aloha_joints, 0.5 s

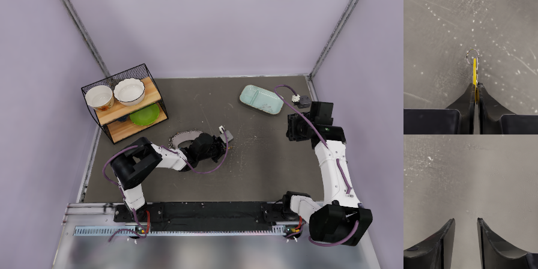R joints -8 61 57 -46 -10 -13, 272 -319 183, 63 10 -77, 15 -99 0, 28. L joints -52 103 42 34 7 3, 263 -63 49, 44 -77 -45, -86 -50 1, 4. Camera -165 16 960, 49 3 -87, 0 -100 -3
[-0.915, 1.795, 0.738, 0.588, 0.116, 0.057, 0.04, -0.144, 1.063, 0.998, -0.811, -0.182, -0.223, 0.31]

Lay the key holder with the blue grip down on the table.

[-0.948, 1.902, 0.817, 0.689, 0.046, 0.034, 0.00, -0.151, 1.050, 1.009, -0.830, -0.190, -0.230, 0.32]
